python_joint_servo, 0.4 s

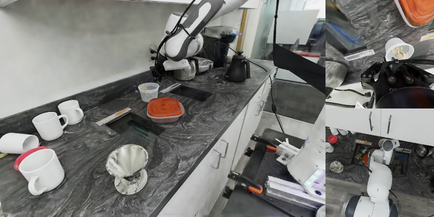R joints -6 22 4 -115 -5 164 16, 716 -28 107, 45 -1 -90, 25 96 11, 26. Camera 134 575 402, 59 -64 -50, -75 -66 -4
arm.servo_j([-0.109, 0.384, 0.065, -2.003, -0.086, 2.859, 0.276])
arm.gripper.move(0.026)

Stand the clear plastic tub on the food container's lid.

arm.servo_j([-0.100, 0.493, 0.050, -1.953, -0.097, 2.917, 0.280])
